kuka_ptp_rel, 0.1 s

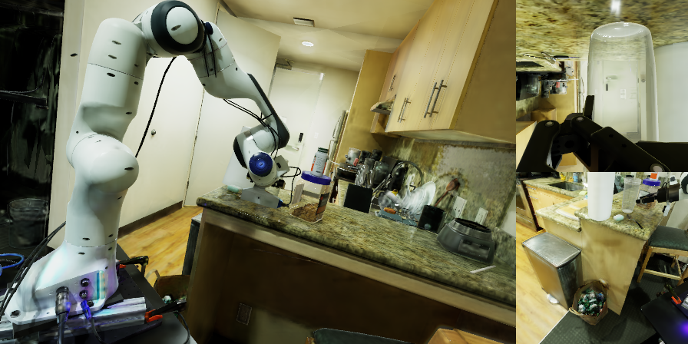R joints -1 4 -5 -135 115 137 -138, 634 42 87, 76 55 -35, -57 82 4, 88. Camera -201 -675 341, 72 67 -19, 70 -69 22

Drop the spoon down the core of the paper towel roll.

PTP_REL {A1 0.28, A2 -1.53, A3 0.48, A4 -0.31, A5 -7.91, A6 0.45, A7 9.69}
